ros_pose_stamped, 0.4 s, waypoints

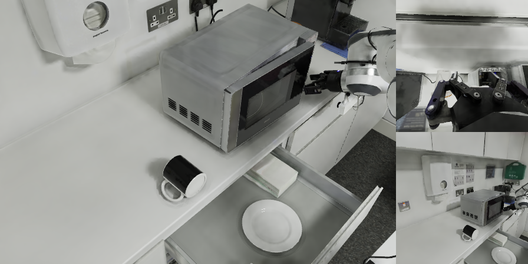R 688 -390 30, 86 12 -50, -14 99 1, 88. Camera 93 579 848, 55 -44 -71, -62 -78 0
pose: {position: {x: 0.6885, y: -0.3897, z: 0.0299}, orientation: {x: -0.058, y: 0.863, z: 0.037, w: 0.500}}
gripper: {position: 0.0878}

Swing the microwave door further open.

pose: {position: {x: 0.6120, y: -0.4057, z: 0.0999}, orientation: {x: -0.212, y: 0.875, z: 0.000, w: 0.434}}
